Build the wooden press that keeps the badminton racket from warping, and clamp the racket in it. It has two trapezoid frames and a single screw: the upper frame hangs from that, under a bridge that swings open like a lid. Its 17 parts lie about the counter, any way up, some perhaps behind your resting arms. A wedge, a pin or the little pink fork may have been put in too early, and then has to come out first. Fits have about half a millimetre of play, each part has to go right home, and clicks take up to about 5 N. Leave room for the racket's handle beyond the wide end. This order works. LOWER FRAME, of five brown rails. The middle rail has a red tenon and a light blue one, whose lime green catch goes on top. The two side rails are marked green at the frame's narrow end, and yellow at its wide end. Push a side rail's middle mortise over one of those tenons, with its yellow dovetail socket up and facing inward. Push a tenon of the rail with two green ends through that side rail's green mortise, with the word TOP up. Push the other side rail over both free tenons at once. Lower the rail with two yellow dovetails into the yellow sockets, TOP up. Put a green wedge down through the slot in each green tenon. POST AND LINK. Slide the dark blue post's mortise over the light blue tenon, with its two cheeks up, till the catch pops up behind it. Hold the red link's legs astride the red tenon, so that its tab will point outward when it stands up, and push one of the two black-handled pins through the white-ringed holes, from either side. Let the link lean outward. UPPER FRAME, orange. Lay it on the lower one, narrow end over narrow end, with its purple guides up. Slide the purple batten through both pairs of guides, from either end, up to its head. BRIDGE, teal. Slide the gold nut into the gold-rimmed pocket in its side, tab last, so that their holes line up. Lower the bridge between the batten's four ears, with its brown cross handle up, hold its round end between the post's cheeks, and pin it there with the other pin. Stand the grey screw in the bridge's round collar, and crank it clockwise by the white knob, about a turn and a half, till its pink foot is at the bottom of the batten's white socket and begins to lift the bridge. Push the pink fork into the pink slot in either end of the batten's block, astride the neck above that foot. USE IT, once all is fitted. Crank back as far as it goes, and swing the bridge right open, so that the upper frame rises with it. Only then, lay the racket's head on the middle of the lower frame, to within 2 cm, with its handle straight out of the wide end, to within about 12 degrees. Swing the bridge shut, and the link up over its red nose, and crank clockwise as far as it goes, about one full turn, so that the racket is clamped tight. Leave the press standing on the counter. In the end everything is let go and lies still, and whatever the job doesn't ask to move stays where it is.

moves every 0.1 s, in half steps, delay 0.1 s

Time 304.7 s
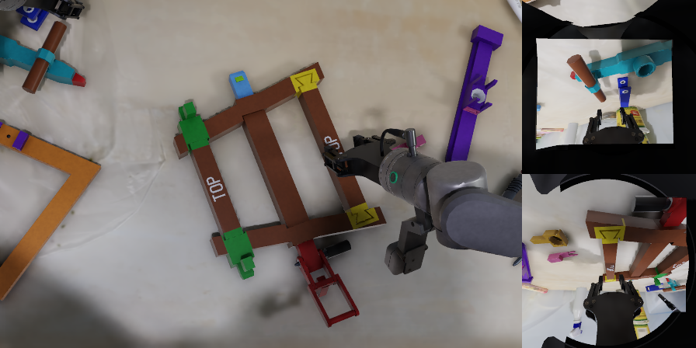C574 R564696309481587546407500463039e651624256 L466694356525587543414499551045e437616251

L478504520500490500500
L484504516500492500500
L487504513500494498500
L487502511500494498500
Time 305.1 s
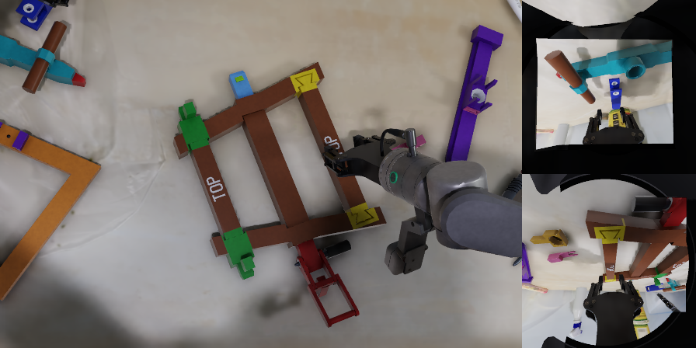C574 R564696309481587546407500463039e651624256 L462695360522587544411499546045e439616253

L489500511
L491502511502496500500
L489502509500494500500
L492502505
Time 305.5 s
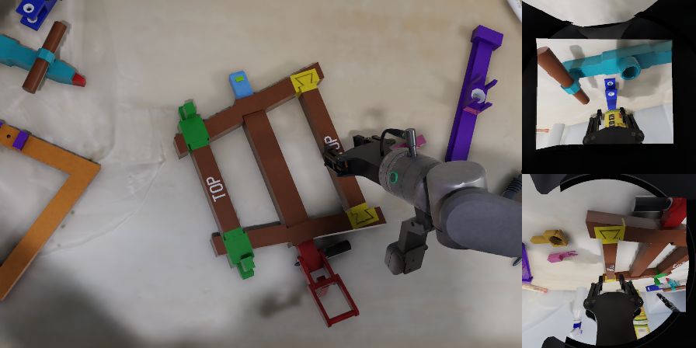C574 R564696309481587546407500463039e651624256 L459696362521587545410499543045e440617255

L498498504
hold
hold
hold
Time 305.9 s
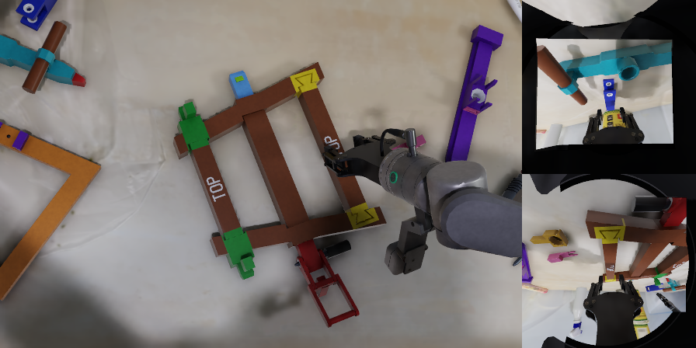C574 R564696309481587546407500463039e651624256 L459696363520587545409500542045e441618255

hold
L503518506
L503534510
L505540506
L500526502
L500520502
